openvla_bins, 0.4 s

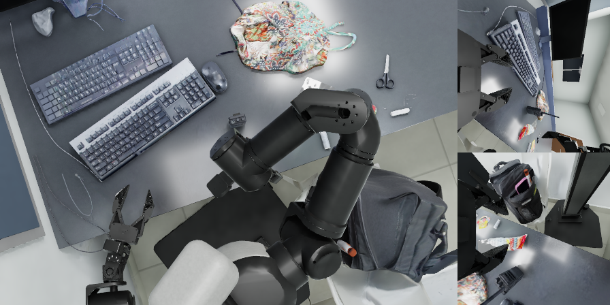R 111 32 1283, 32 9 94, -63 -73 28, 80. L -273 112 1334, 23 -92 32, 97 24 -1, 58. Camera 1432, 0 -3 -100

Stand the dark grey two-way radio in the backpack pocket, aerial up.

74 82 109 90 114 39 220 128 128 128 128 128 128 163
